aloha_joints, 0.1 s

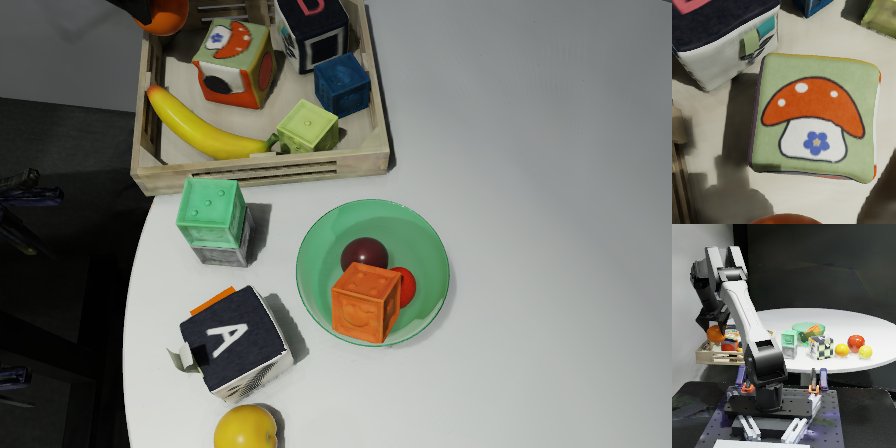R joints 35 144 130 -58 21 45, 454 283 120, 45 -12 -89, -22 -97 1, 65. Camera 645 -240 543, 2 43 -90, 100 -7 -1
[0.616, 2.516, 2.276, -1.007, 0.361, 0.777, 0.87]

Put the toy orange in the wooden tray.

[0.616, 2.560, 2.338, -1.011, 0.369, 0.797, 0.33]
